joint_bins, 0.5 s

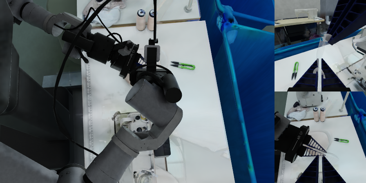R joints -64 -45 40 -87 -90 72 -130, 442 -13 243, 6 66 -75, 100 -9 0, 10. L joints -4 14 -32 -107 -21 19 59, 455 2 178, 88 -45 -17, -45 -89 0, 9. Camera 370 -319 1057, 3 28 -96, 100 -9 0

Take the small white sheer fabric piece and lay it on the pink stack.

128 128 128 128 128 128 128 115 128 128 128 128 128 128 128 0
